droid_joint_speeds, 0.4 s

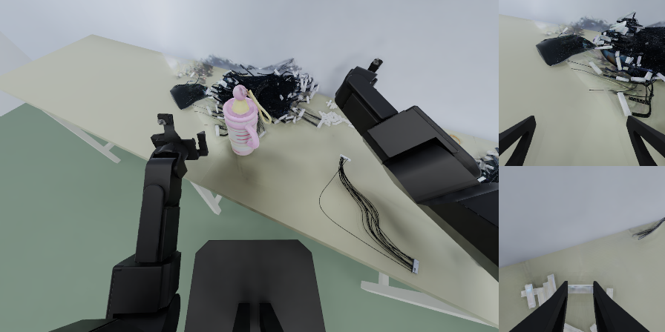R joints -49 22 39 -60 -35 -61 58, 735 -369 48, 47 -44 -76, -68 -73 -1, 27. L joints -2 -4 0 112 6 1 -40, 558 218 61, 94 -1 -34, -1 -100 3, 99. Torso joints 115. Base. Camera 218 24 446, 50 0 -86, -1 -100 0

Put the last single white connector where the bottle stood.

[-0.08, -0.13, 0.01, 0.22, -0.04, 0.20, -0.19, 0.75, 0.00, 0.00, 0.00, 0.00, 0.00, 0.00, 0.00, 0.01, 0.000, 0.000, 0.000, 0.002]
